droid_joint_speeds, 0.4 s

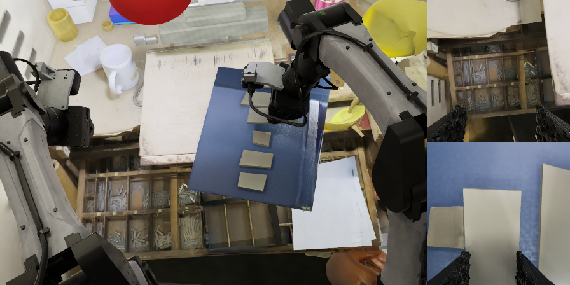R joints 23 114 108 -76 -19 -59, 354 -14 153, -2 36 -93, 99 -10 -6, 35. L joints 34 73 79 -71 16 30, 258 352 232, 48 -1 -88, 0 -100 1, 50. Camera -111 24 816, 51 11 -86, 7 -99 -8

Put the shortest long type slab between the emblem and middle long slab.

[0.00, -0.01, -0.12, 0.13, -0.02, 0.00, 1.00, 0.00, 0.00, 0.00, 0.00, 0.00, 0.00, 0.46]
